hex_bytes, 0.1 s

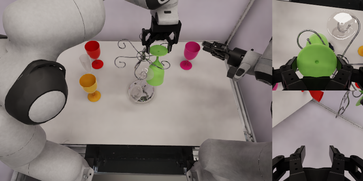R 307 617 578, -79 14 60, -39 -86 -32, 47. L 87 568 512, -1 98 -19, -100 -3 -9, 72. Camera 947, 0 87 50, 100 1 0

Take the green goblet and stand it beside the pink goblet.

8048277F67CD80371671F7EE7907FD8008008009EC
